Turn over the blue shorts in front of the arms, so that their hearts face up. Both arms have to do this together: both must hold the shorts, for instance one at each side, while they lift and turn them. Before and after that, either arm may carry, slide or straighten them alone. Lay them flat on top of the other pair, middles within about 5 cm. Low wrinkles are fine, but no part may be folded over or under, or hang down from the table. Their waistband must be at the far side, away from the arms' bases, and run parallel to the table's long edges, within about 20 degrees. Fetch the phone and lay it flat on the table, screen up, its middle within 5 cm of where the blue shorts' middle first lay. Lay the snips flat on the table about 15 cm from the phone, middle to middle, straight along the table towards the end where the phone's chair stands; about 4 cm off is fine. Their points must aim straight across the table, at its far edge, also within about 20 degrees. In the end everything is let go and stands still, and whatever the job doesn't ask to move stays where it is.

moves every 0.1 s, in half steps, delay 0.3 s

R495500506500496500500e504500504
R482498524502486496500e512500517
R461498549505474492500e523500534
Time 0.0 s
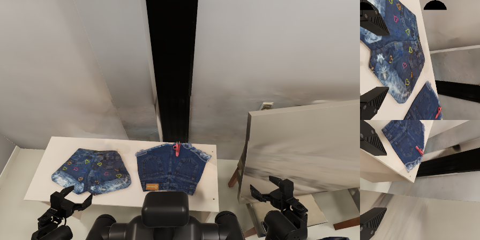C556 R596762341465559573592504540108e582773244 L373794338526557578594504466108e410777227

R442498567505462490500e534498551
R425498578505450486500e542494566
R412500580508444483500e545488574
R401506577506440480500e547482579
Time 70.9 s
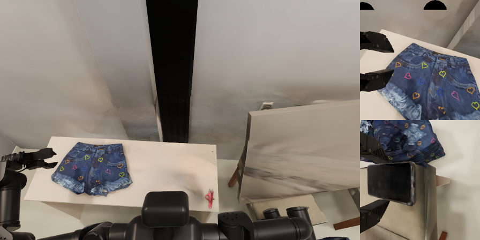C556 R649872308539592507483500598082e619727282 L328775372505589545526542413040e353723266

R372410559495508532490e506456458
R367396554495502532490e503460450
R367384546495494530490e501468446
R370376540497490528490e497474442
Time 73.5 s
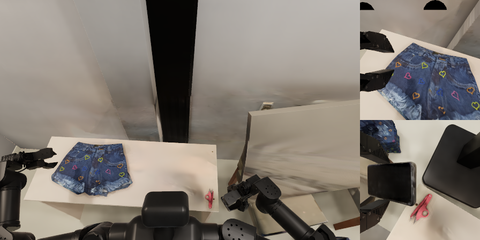C556 R574803326496600495451503587082e619714256 L328775372505589545526542413040e353723266

R417514623530448497490e495510624
R399512621532444499490e482506629
R384510610530438499490e470502632
R373508595528436497490e458496633
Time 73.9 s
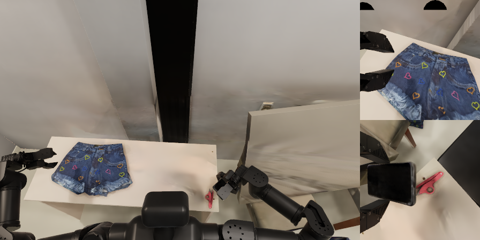C556 R563806351496599515426487566082e620716277 L328775372505589545526542413040e353723266

R366504586529434495490e444490631
R359506568527432494490e432488624
R361510548523432492490e423484616
R369512530519434490490e416480605
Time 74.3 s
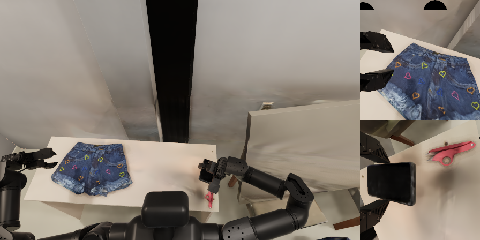C556 R538808373486593534405477523082e613716303 L328775372505589545526542413040e353723266

R380512519517436489490e411478590
R393514510515440487490e413478576
R407516504513448487490e414480564
R422516499511454487490e421480551
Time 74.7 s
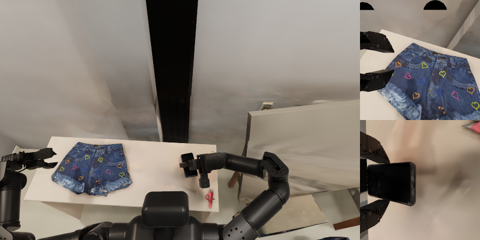C556 R513810382474589538404481478082e600714324 L328775372505589545526542413040e353723266

R440514497509460487490e430482540
R454512498507468491490e441484529
R468508499507476493490e456488520
R484506501505486494490e475494512
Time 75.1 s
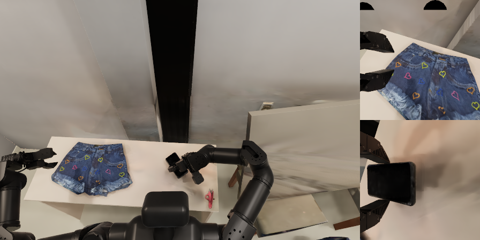C556 R492813382467588534421494438082e582710338 L328775372505589545526542413040e353723266

R492502501e488498505
hold
hold
hold
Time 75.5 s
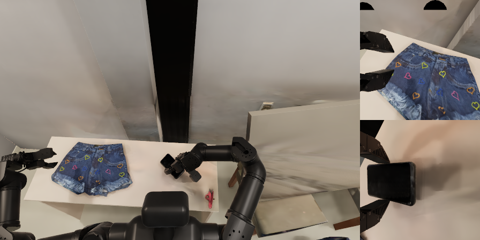C556 R486815381466588532431500428082e574708342 L328775372505589545526542413040e353723266

hold
R500506502
R500516502
R500526498
R500532496
R500532496
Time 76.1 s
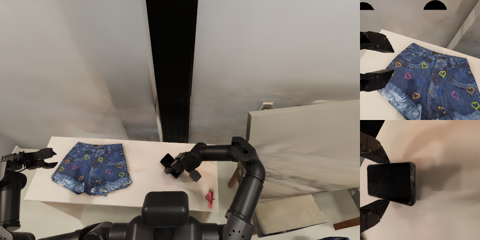C556 R486816382466588533431500427082e573708342 L328775372505589545526542413040e353723266

R500528498
R500524498
R500514498498502498518
R500506498498502498518
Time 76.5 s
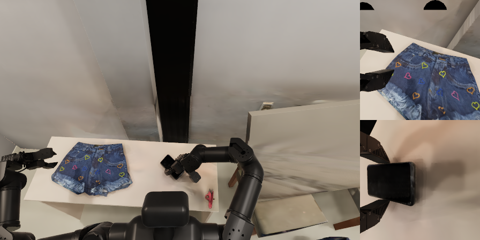C556 R486820382466588533431500427082e573711342 L328775372505589545526542413040e353723266

R500502498500500500516
R500502498500500500508
hold
hold
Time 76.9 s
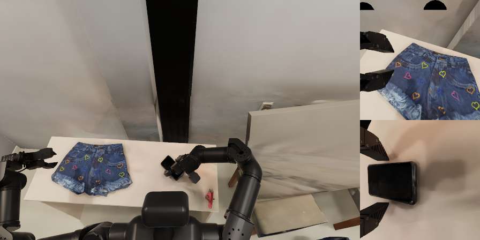C556 R486823382467589532431500428092e571712343 L328775372505589545526542413040e353723266

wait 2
R502490498
R504476496
R502478502
R502476502
